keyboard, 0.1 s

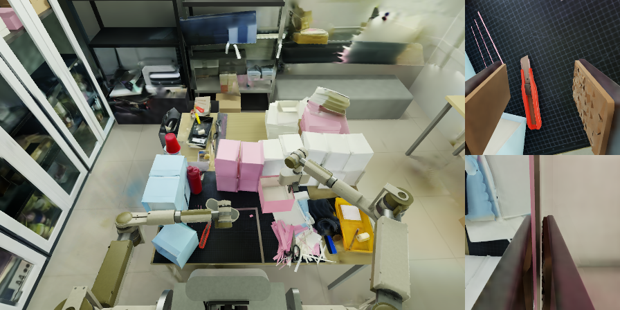R 305 1071 674, 1 100 0, -100 1 -8, 3. L -59 1096 547, -9 94 32, 91 21 -36, 42. Camera 1301, 0 76 65, 100 0 0

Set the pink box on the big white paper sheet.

R> d26 f47 w10 x2
